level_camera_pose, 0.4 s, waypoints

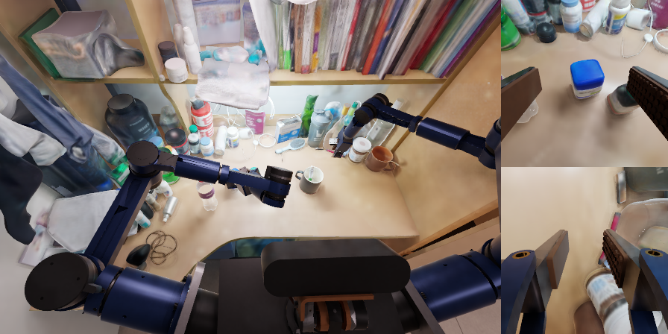R 407 887 681, 3 97 25, 20 -25 95, 33. L -49 803 501, -35 65 67, 89 0 46, 74. Camera 985, 0 83 56, 100 0 0
R602722420503597525520475595033 L488701375465565567589500546074

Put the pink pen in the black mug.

R615730431490597522552486584034 L484698374465565567589500546075
